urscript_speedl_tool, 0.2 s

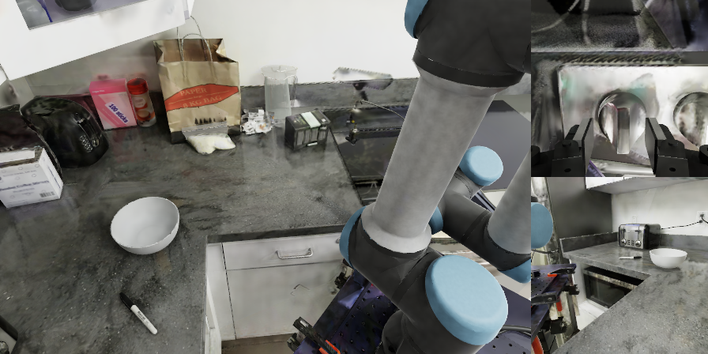R 391 662 613, -5 89 46, 99 0 11, 37. Camera 723, 0 67 74, 100 0 0

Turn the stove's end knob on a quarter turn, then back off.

speedl(in_tool([-0.023, 0.004, 0.028, 0.00, 0.00, 0.00]), a=5)
rq_move(146)
